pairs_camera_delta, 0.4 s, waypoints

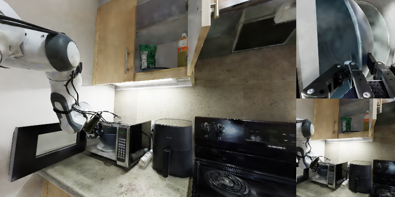R -356 280 803, 42 69 60, -29 72 -63, 24. Camera 399, 3 -100 8

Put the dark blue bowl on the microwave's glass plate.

position x=-3 y=-1 z=+4 rotation rx=+1.5 ry=+0.6 rz=+0.4 grip=+1
